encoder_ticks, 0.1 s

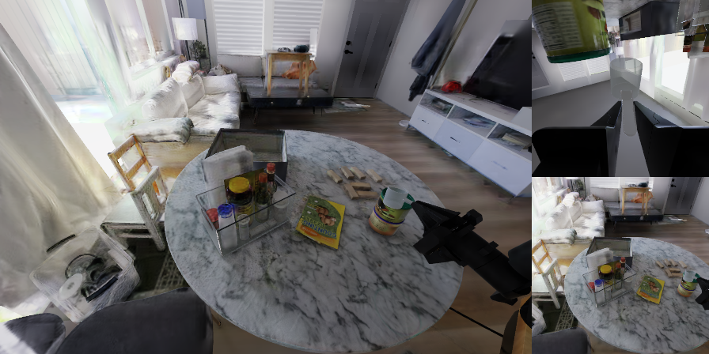R joints -13 103 34 75 0 -173, 451 -107 184, 97 -23 11, 22 97 13, 11. Camera 430 393 517, 60 -51 -62, -63 -78 3
1897,3216,2439,2898,2049,83,11

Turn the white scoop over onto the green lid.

1832,3312,2503,2967,2051,19,5
